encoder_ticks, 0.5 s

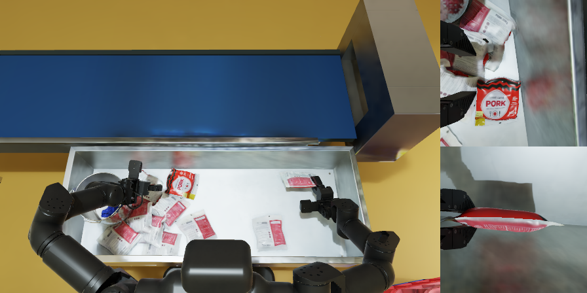R joints -31 -63 77 -68 8 1 -5, 506 -456 96, 73 6 -68, 68 6 73, 21. L joints 77 124 31 -98 119 10 14, 462 305 152, 33 -15 -93, -17 -98 9, 62. Camera 24 -20 1510, 43 1 -90, 0 -100 -1
1690,1334,2926,1272,2144,2056,1995,21,2926,3454,2399,938,3400,2165,2210,62

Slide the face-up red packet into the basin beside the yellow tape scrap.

1690,1334,2926,1272,2144,2056,1995,0,3102,3565,2440,1083,3394,2045,2134,62
